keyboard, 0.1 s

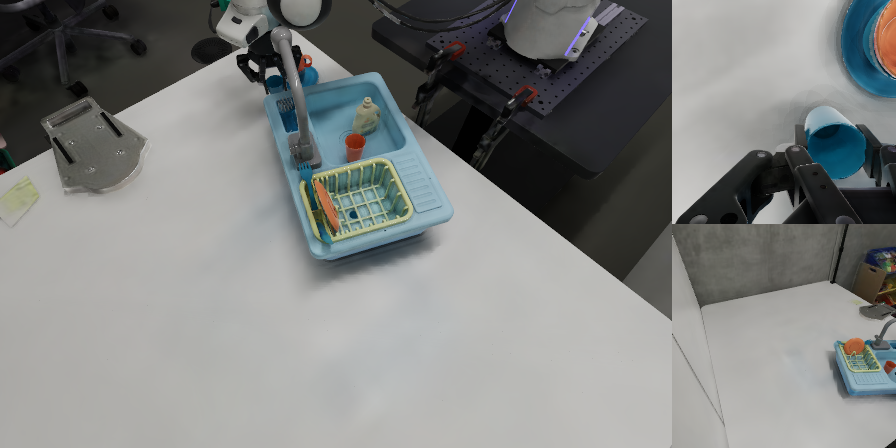R -135 605 672, 3 100 4, 98 -3 20, 40. Camera 657, 1 89 46, 100 -1 0

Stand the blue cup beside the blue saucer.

> f2 x21
